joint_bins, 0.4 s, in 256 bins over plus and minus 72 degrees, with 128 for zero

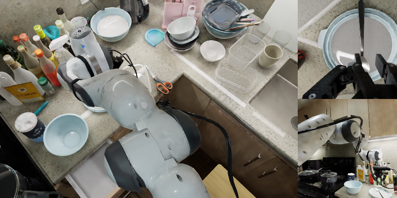R joints -17 44 4 -77 -4 122 -32, 718 -177 99, 0 -1 -100, -37 93 -1, 31. Camera 173 30 1000, 34 -32 -88, -68 -73 0

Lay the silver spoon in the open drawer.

127 128 129 128 128 128 128 87
